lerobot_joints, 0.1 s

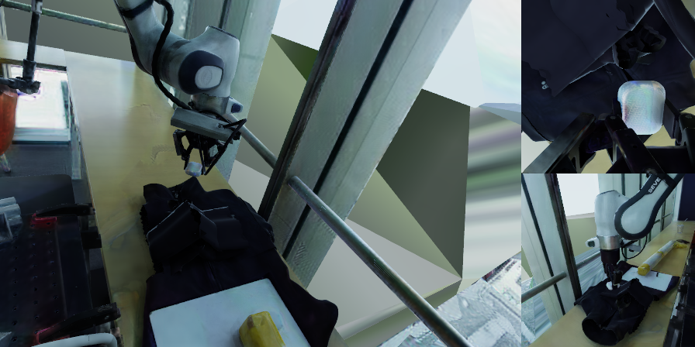R joints 10 34 9 -108 -8 142 -34, 601 205 193, 0 0 -100, -84 54 0, 42. Camera 305 -414 608, 56 67 -48, 82 -49 29
{"j1.pos": 9.8, "j2.pos": 33.5, "j3.pos": 9.3, "j4.pos": -108.3, "j5.pos": -8.2, "j6.pos": 142.4, "j7.pos": -33.7, "grip.pos": 48}

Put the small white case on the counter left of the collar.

{"j1.pos": 12.8, "j2.pos": 33.6, "j3.pos": 9.6, "j4.pos": -108.8, "j5.pos": -8.7, "j6.pos": 142.5, "j7.pos": -30.1, "grip.pos": 3}
